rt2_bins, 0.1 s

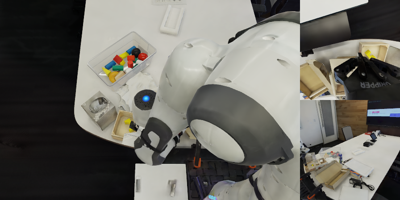R 267 300 137, 2 1 -100, 25 97 2, 0. Camera -10 293 1008, 45 -2 -89, -1 -100 1

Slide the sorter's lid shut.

0 134 126 128 128 128 129 255
